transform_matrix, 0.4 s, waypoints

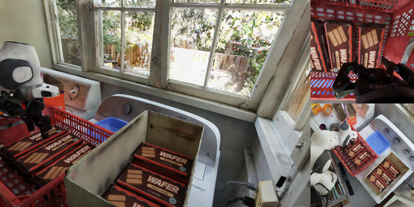R 325 277 81, 0 1 -100, -31 95 1, 88. Camera 240 -392 482, 70 60 -38, 68 -73 11
matrix: -0.952 -0.307 -0.004 0.325 -0.307 0.952 0.008 0.277 0.001 0.009 -1.000 0.081; gripper: 0.088

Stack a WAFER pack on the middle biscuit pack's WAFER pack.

matrix: -0.958 -0.288 -0.010 0.325 -0.288 0.958 0.001 0.278 0.009 0.004 -1.000 0.059
